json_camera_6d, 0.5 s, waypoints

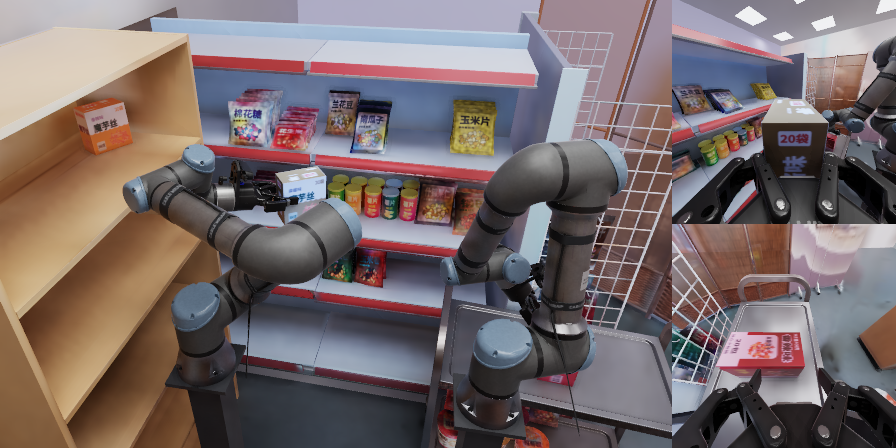R 610 286 1490, 63 74 26, -26 51 -82, 87. L -122 -80 1387, 90 -5 44, 41 49 -77, 67. Camera 1272, 0 -84 -54
{"right": {"position": [0.610, 0.286, 1.490], "rotation": [0.735, -0.448, -0.509, -0.258, 0.509, -0.821], "gripper": 0.087}, "left": {"position": [-0.122, -0.080, 1.387], "rotation": [0.178, -0.868, -0.463, 0.406, 0.494, -0.769], "gripper": 0.067}}

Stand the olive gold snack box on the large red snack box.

{"right": {"position": [0.446, 0.188, 1.576], "rotation": [0.945, -0.186, -0.268, -0.158, 0.459, -0.875], "gripper": 0.088}, "left": {"position": [-0.122, -0.080, 1.387], "rotation": [0.178, -0.868, -0.464, 0.407, 0.494, -0.768], "gripper": 0.026}}
